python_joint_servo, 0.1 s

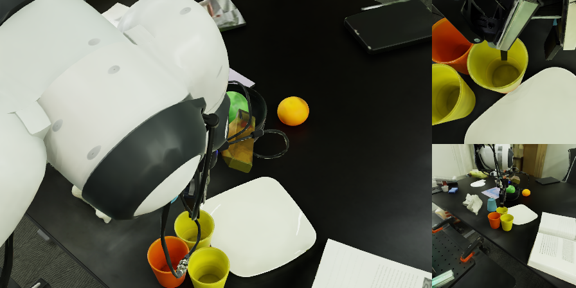R joints -24 46 32 -115 -44 138 -87, 533 77 100, -13 -8 -99, 81 57 -15, 44. Camera 103 -364 958, 50 45 -74, 67 -74 0
arm.servo_j([-0.426, 0.795, 0.562, -2.013, -0.760, 2.413, -1.524])
arm.gripper.move(0.044)

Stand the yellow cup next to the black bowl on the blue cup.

arm.servo_j([-0.404, 0.847, 0.525, -1.990, -0.802, 2.446, -1.489])
arm.gripper.move(0.045)
